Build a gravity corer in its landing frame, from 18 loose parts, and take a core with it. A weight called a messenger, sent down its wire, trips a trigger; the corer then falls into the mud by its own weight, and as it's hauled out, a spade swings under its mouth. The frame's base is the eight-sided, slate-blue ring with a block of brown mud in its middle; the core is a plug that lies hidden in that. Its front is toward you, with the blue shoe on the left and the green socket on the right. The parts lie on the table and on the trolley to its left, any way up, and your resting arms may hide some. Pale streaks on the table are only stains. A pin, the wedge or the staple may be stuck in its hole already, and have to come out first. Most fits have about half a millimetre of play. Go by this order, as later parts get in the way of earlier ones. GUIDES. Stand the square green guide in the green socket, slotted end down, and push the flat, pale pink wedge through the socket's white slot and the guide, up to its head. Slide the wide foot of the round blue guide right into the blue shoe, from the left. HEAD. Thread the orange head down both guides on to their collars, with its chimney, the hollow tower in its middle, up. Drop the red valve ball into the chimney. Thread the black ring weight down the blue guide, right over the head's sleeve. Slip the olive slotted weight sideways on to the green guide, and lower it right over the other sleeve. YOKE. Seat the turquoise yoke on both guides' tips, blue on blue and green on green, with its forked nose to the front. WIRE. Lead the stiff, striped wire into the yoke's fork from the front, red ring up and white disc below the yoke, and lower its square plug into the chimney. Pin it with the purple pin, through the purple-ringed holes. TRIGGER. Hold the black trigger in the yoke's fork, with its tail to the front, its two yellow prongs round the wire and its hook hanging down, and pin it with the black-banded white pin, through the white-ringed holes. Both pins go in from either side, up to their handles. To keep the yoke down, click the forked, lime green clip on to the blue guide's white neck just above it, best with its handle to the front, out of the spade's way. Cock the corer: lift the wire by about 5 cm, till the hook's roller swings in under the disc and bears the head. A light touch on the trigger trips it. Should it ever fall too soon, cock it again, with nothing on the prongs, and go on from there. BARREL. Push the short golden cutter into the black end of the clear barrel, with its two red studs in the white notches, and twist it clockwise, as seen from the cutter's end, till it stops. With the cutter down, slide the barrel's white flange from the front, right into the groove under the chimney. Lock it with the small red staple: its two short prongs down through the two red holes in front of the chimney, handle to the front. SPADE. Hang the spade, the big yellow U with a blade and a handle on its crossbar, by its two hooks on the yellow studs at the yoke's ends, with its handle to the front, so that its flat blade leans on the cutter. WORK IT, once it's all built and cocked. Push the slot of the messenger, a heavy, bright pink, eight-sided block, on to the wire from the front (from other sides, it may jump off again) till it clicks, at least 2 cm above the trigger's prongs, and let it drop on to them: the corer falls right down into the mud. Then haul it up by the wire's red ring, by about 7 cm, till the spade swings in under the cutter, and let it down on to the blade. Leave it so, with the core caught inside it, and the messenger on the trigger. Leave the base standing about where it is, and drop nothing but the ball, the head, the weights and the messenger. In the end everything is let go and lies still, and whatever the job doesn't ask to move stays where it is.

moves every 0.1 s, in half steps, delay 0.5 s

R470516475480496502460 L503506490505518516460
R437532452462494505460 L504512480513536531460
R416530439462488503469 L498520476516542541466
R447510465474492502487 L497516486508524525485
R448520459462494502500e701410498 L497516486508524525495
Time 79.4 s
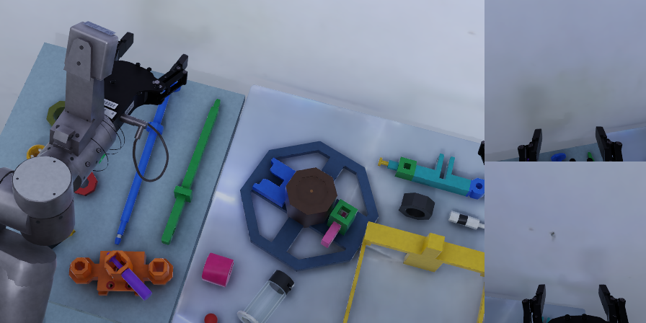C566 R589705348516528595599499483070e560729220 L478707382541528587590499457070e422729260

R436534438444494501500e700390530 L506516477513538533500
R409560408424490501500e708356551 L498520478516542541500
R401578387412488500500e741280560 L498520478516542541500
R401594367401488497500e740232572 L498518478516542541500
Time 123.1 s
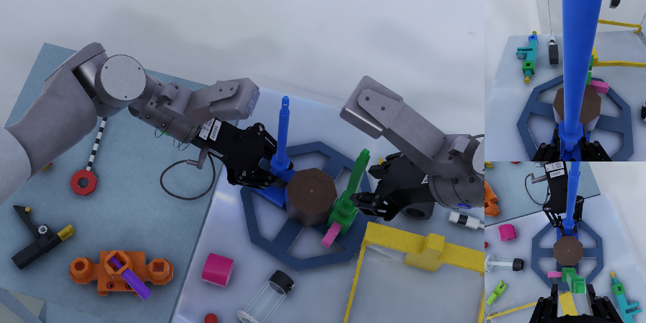C566 R542715336458586529556500583037e607654246 L520744352582550471467500405023e419679311

hold
R513508465506484483500 L484490505
R528516429511470465500 L469480511
R529520401510464461500 L455474516
R526520393511462463500 L455472518
R510524389507464471500 L475482512
R494524386506468477500 L493490507
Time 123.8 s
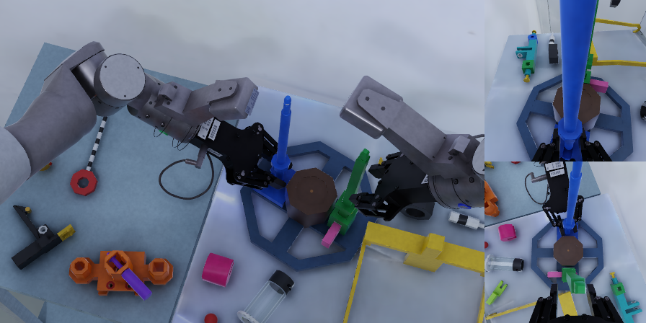C566 R543716334461588529553495585037e608653244 L519744352582550471467499406023e418678311

R466524395505476489500 L500496500
R443524403502482502500e513530465
R416528439498494520500e506546495
R395532472495504535500
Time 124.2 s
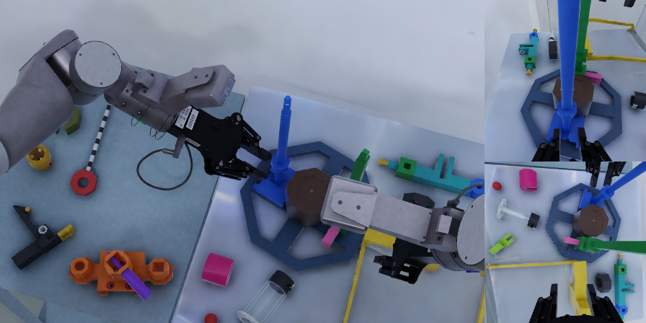C566 R548720314478593528526478594037e612650234 L511740355582550472468499405023e414677310

R394534510490510541500
R396536532488508543500
R409536557490504541500
R413538560489498537500
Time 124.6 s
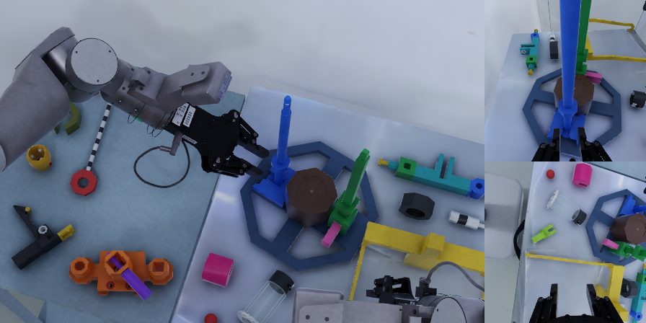C566 R537725297474592528515475596037e615653229 L511740355582550472467499405023e414676310

R414538564493490529500e455560574
R407536561494482523500e443558582 Le500488502
R398530550494476519500 Le500488504
R395526542493474513500 L498506500
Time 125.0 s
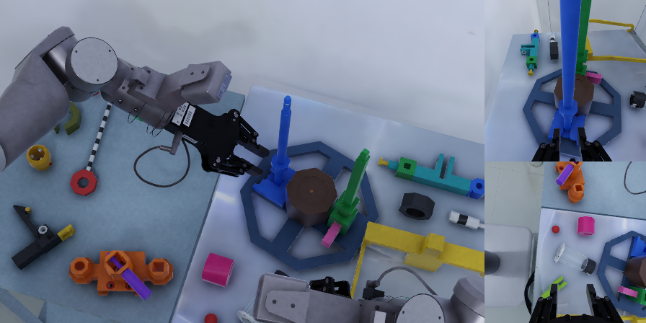C566 R514731305446581524525488596037e610665239 L511739355582550472467500405023e414676310

R404518531493476507500
R413514520492480505500
R451508511496490502500
R484506503
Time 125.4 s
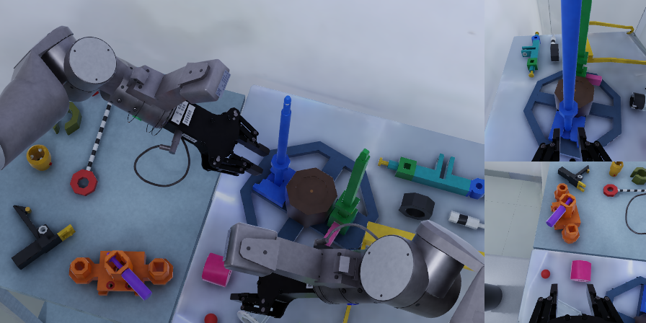C566 R498736315433573514515495599037e601672252 L511739355582550472467500405023e414675310

R502504500
R502504498
R500504498e498510498
R500504498
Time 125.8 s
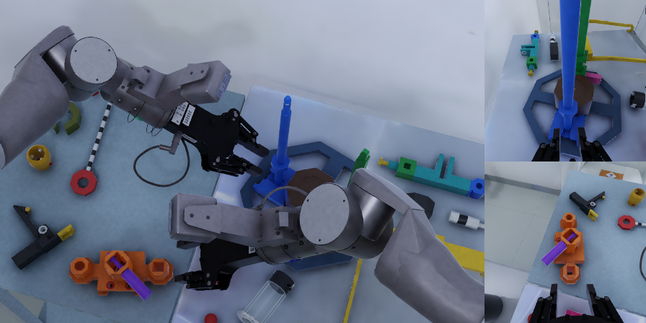C566 R482738320429570502502499600037e589675264 L511740355582550471467499406023e414675311

hold
hold
hold
R482524502
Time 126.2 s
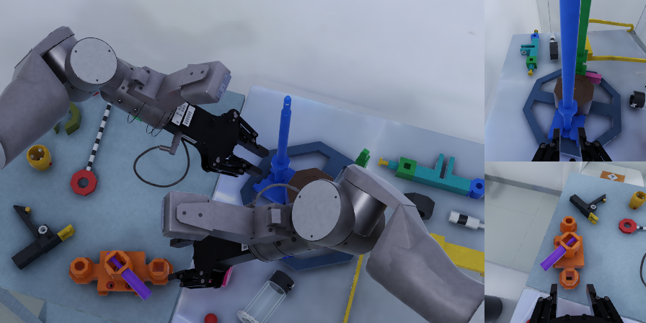C566 R482739320429570502502499600037e588676265 L511739355582550471467500406023e414675311

R462548503
R459548496
R471536495
R486518499
R494508499
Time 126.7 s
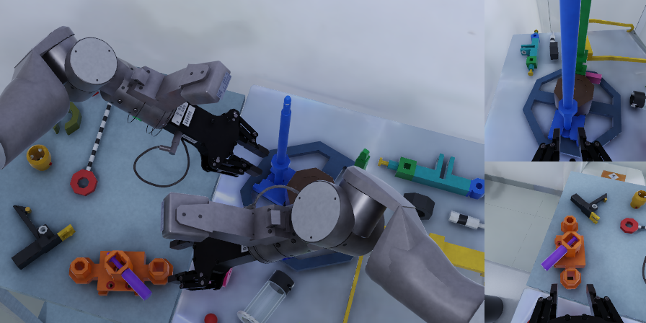C566 R482740321429570502502499600037e587678265 L511739355582550471467500405023e414675311

hold
hold
hold
R500502498500498500462
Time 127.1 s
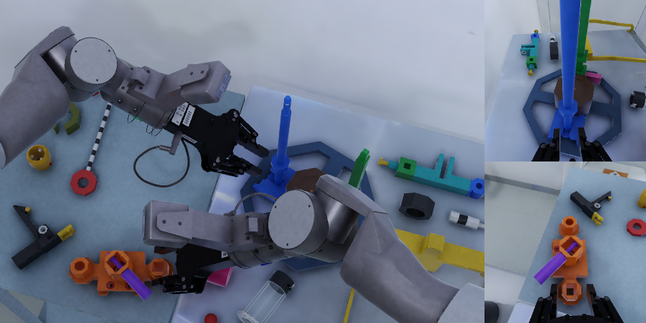C566 R476747320429570502502500600037e582681267 L511739355582550471467500405023e414675311

R500502498500498500462
R500502500498500500475
R500502500500500500476
R500502500500500500476
hold
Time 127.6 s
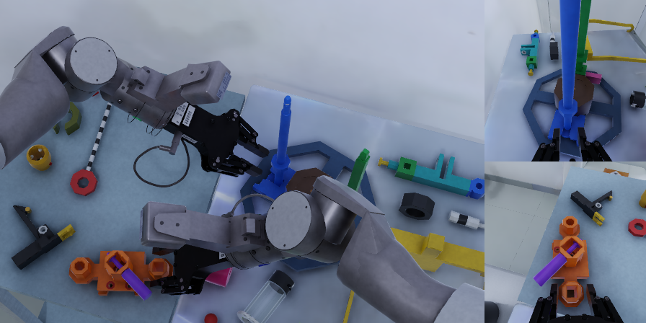C566 R475747320429570501501499600025e582681267 L511739355582550471467500405023e414675311

hold
hold
R500478498 L482480502499482488500
R502454498 L466460505500466474500
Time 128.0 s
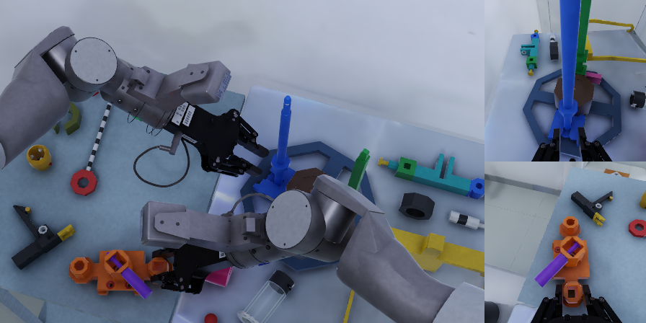C566 R475747320429570501501500600025e582680268 L511739355582550471467500405023e411675309

R514422501505484493490 L446454503497460468500
R526402504511470489490 L451456496497462468500
R553402513509478487490 L453456496497462468500
R576412515501488488490 L453454496497462468500
R588412514493500491490 L456460498497464470500
R584408514491508495490 L460464498497468472500
R573404529500518498490e541460470 L477482494497482484500
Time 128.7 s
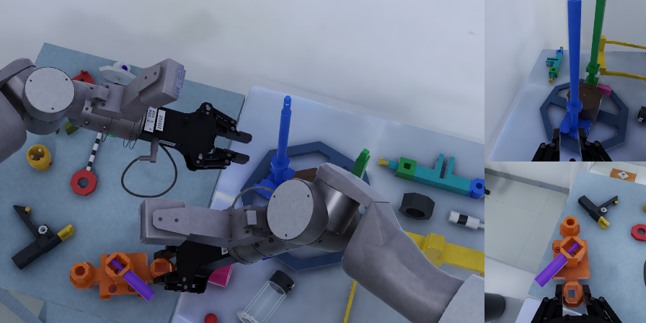C566 R480734318433574493489499599025e584672268 L503729358596529499498504400023e394675300

R562400540506526501490 L491496493498496496500
R550392540510528503490
R544388536512530501490
R536382525514530501490
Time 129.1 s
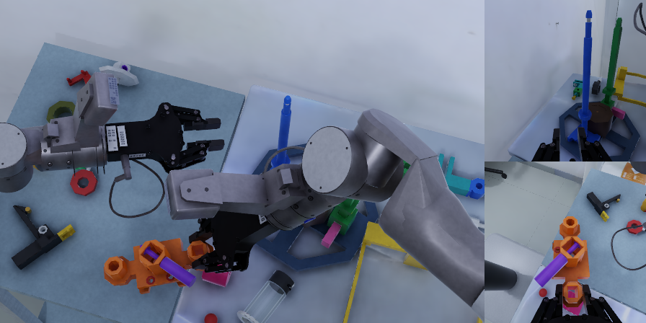C566 R496719320438578490490505599025e590661266 L495721358597509522522501403023e384675293

R534378515514528501490
R545384510510530503490
R557392511509532505490
R579422529507534507490
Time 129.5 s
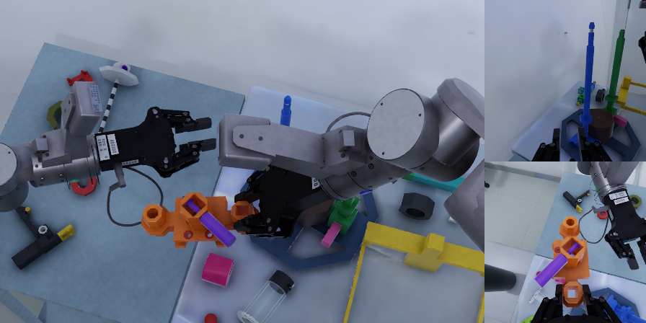C566 R506700327438578507511500599025e597654259 L495720358597508523523500403023e382675291

R590444544505534510490
R601466547501534512490
R602472543499532516490
R571504526499520512490
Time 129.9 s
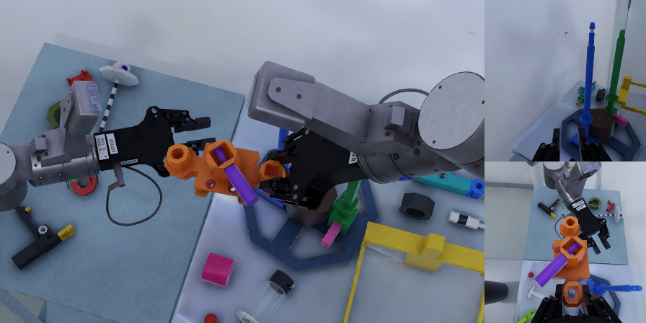C566 R515682329440577522531496595025e602650253 L495720358597508523523500403023e382675290

R537532513501510508490
R508528501
R502508498
R498494500
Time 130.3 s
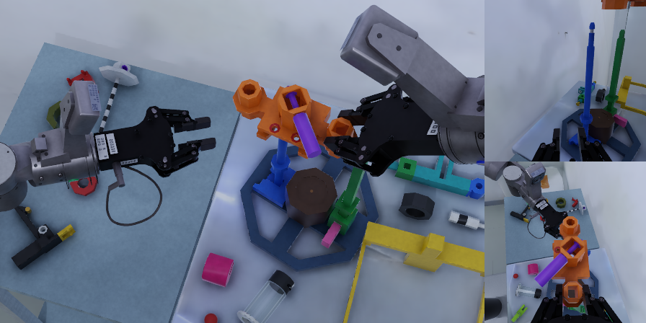C566 R534674337441572537552499586025e607650246 L495720358597508523523500403023e382675290

R498492500
R498492500
R498494500
R500496500
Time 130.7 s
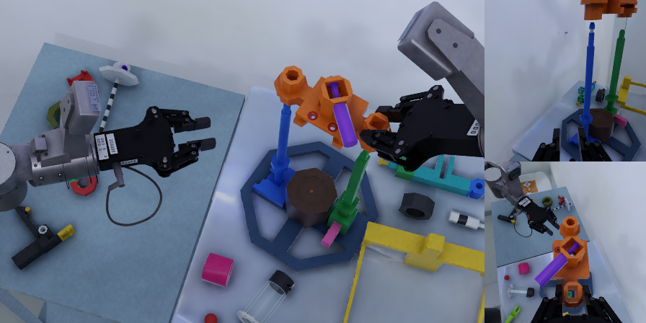C566 R539679339441570539556501583025e609653242 L495720358597508523523500403023e382675290

hold
hold
hold
hold
R498502498500502498490
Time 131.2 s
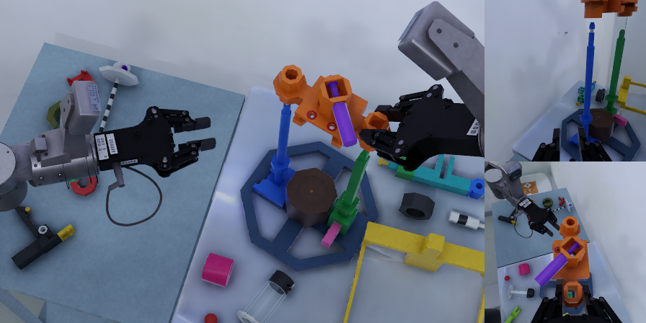C566 R539679339441570540556500583025e609653242 L495720358597508523523500403023e382675290

R496506498
R496510498
R500516498
R500520498
R500520500
R500520500
R502520500
R502522498
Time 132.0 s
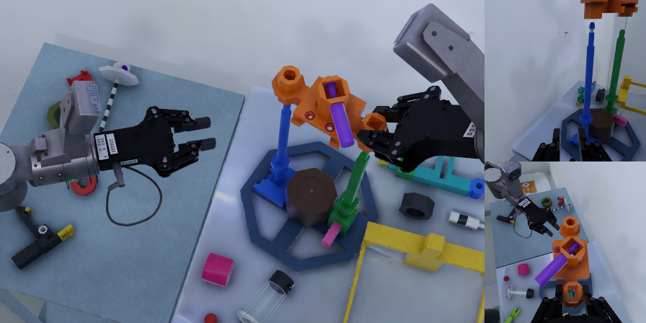C566 R538680339441570540556500583025e610654242 L495720358597508523523500403023e382675290

R500522498
R500524500
R500522500
R502522500
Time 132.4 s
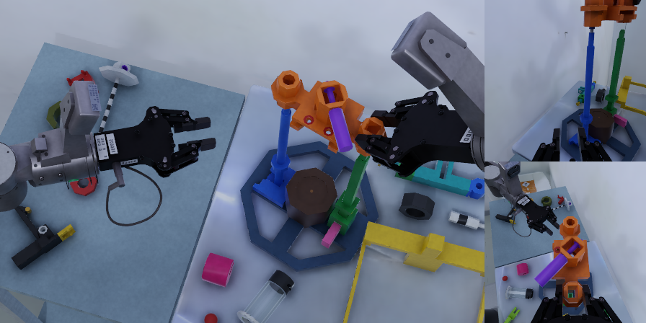C566 R538682339441570540556500583025e610655242 L495720358597508523523500403023e382675290

R502520498
R502518498
R502514500
R500512500
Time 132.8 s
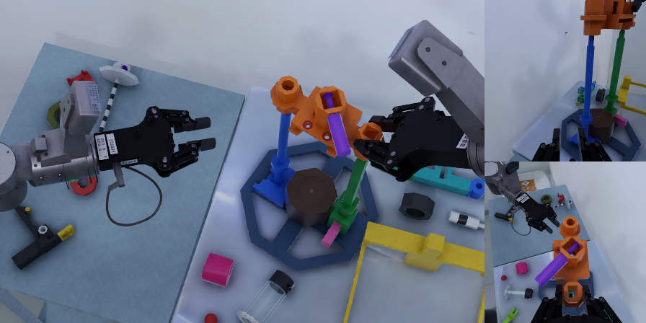C566 R538686339441570540556500583025e610656241 L495720358597508523523500403023e382675290

R502516500
R502520500
R502522498
R500516498
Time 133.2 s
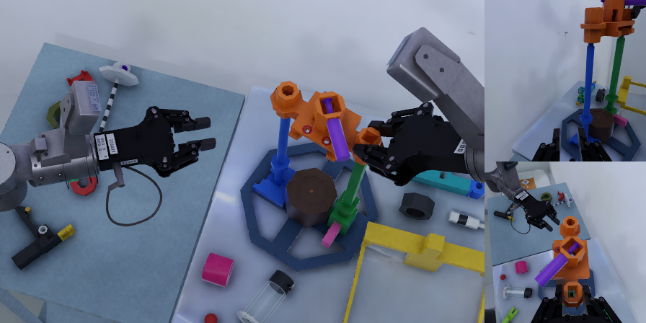C566 R538688339441570540556500583025e610657241 L495720358597508523523500403023e382675290

R500510498
R502508500
R502506500
R502506500
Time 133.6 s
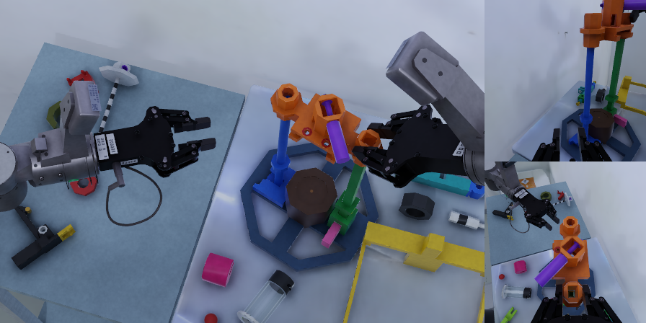C566 R538690339441570540556500583025e610658241 L495720358597508523523500403023e382675290

R500504500
hold
hold
R500528500
R500554500
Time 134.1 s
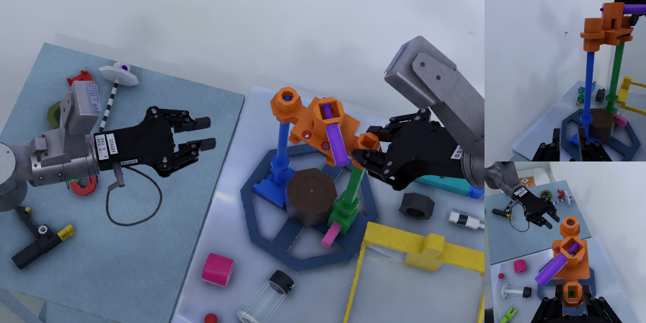C566 R538691339441570540556500583025e610659240 L495720358597508523523500403023e382675290

R500570496
R500570496
R500570498
R500570498
R500564498
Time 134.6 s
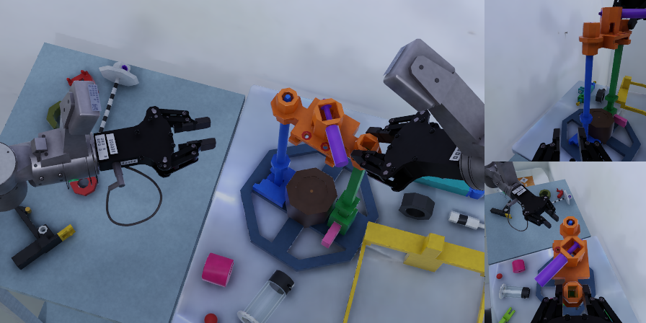C566 R538695339441570540556499583025e611660240 L495720358597508523523500403023e382675290

R500554498
R500544498e498528496
R500526498e498522498
R498518500
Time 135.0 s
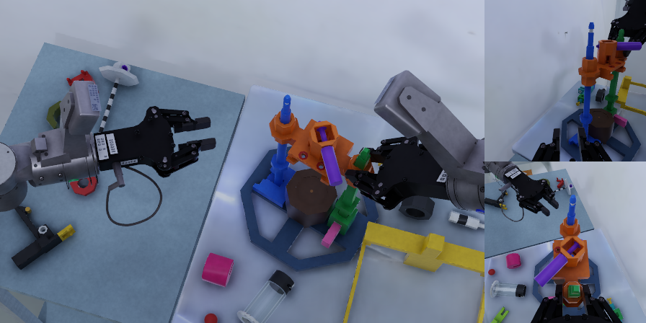C566 R538709339441570540556499583025e611665239 L495720358597508523523500403023e382675290

R498518502
R498518500
R498518500
R500516500
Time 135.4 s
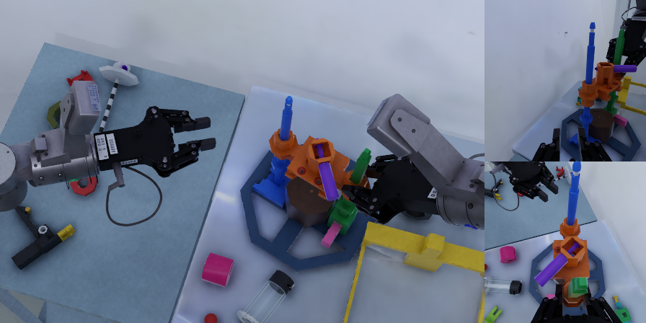C566 R538718339441571540556500583025e610669239 L495720358597508523523500403023e382675290

R500516500
R500516500
R500512500
R498506500
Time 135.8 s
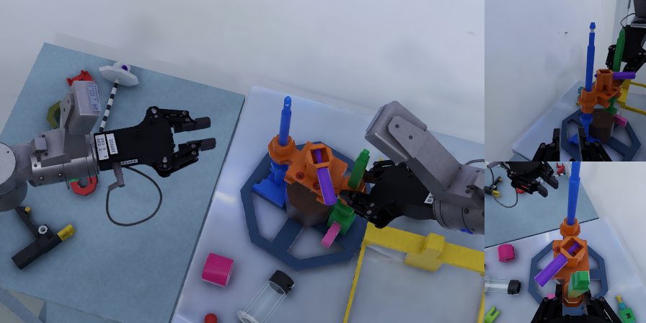C566 R538721339441570540556500583025e610671239 L495720358597508523523500403023e382675290

hold
hold
hold
hold
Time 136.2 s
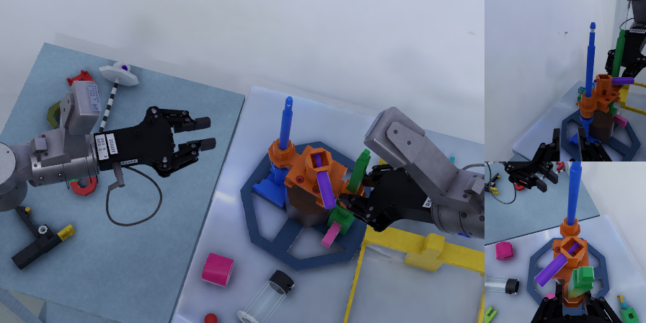C566 R538724339441570540556500583025e610672239 L495720358597508523523500403023e382675290

R500500500500502500514
R500500500500502500512
R498500500500500500510
hold
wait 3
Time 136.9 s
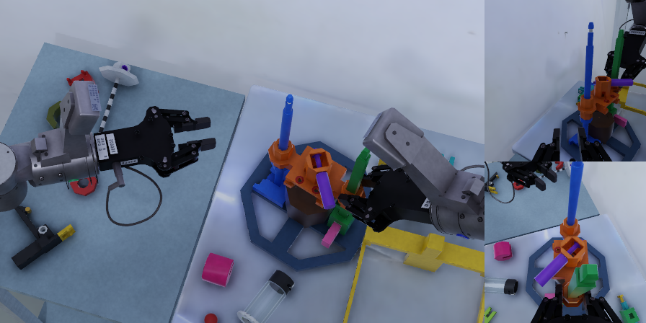C566 R538724339442570540557500582035e610672239 L495720358597508523523500403023e382675290

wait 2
R511486491 L515500487475500492500
R523472484 L532498473451500486500
R530462481 L541496462442502483500
R533458483 L544492460444502483500
R519474490 L542494460444502483500
R508488497 L542494460442502481500
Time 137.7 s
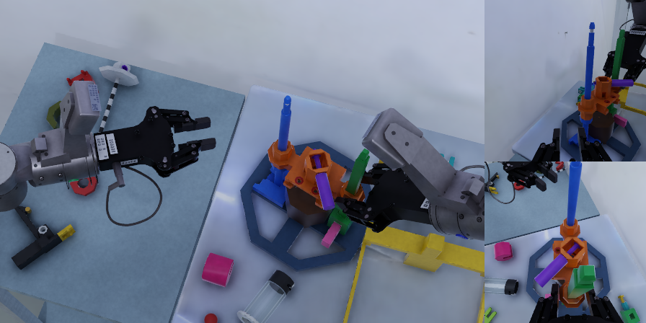C566 R539723338442571540557500582035e611671237 L496720357597508523524487404023e382675291

L543496462442502483500
L543496462444502483500
L543494462444502483500e508526497
L541496460442502483500e508530497
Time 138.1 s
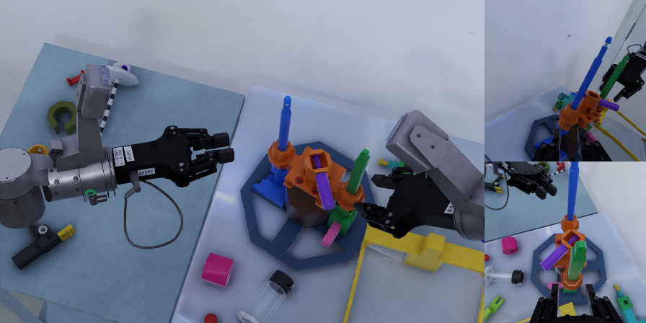C566 R544717335442571540557500582035e613669234 L504719350598505520520446418023e383677291

L541494462442500481500
L543496462442500483500
L542498460442502483500
L542496460442502483500
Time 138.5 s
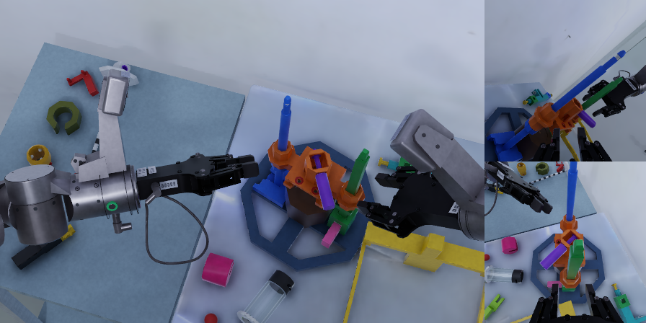C566 R544717335442570540557500582035e613669233 L511719344598501519512418443023e384679292

L526498476467502491500e507530491
L511498489492502497500e501522490
hold
hold
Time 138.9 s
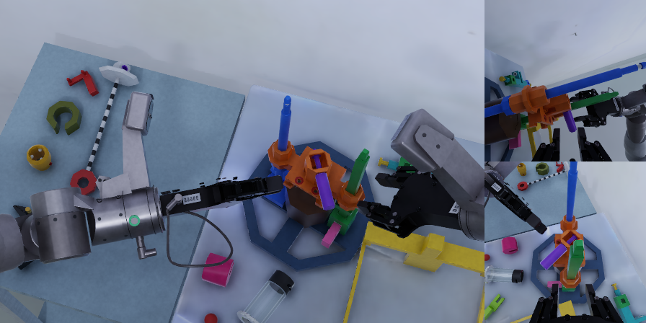C566 R544717335442570540557500582035e613669233 L519718336598496520499401488023e386684291

hold
hold
hold
hold
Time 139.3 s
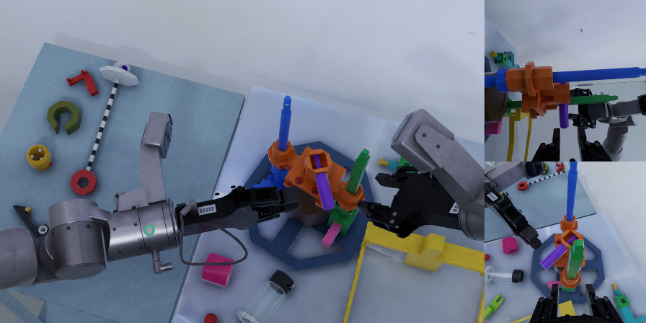C566 R544717335442570540557500582035e613669233 L521717334598496520496400497023e388688291

hold
L529502505
L555504511
L555500509
L537498509e528540497
L517500506e513532489
L504500502
hold
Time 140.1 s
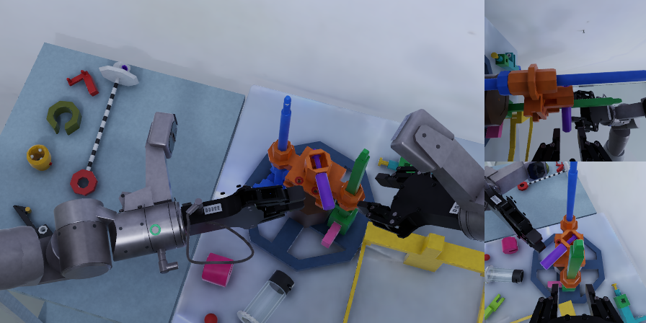C566 R544717335442570540557500582035e613669233 L528718335598496519496400498023e391691292

hold
hold
L500500500502502500477
L500500500502502500477
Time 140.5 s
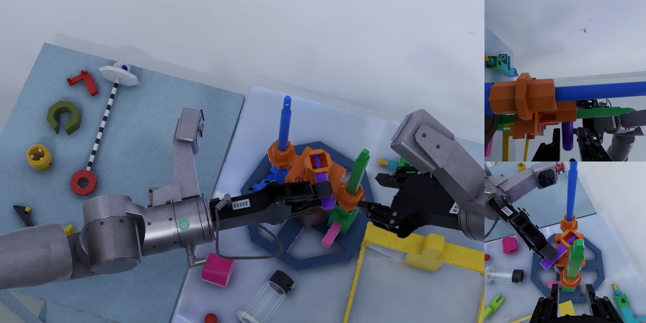C566 R544717335442570540557500582035e613669233 L531718336598495520496400498023e395695292

L500500502500500500487
L500498500500500500487
L500498500500500500487
hold
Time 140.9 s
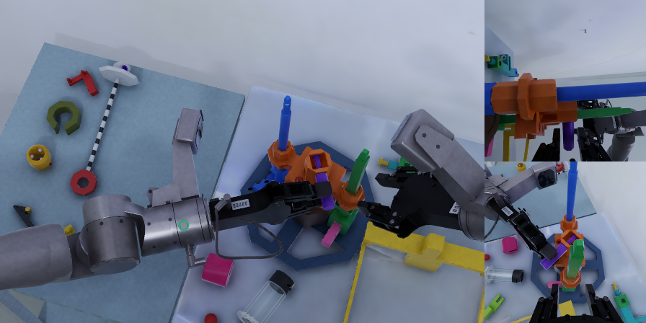C566 R544717335442570540557500582035e613669233 L531718336598495519496400497013e395695292

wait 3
L501500494
L503500488
L503502484
L503504484e498524480
L503504484e498530476
L503500484
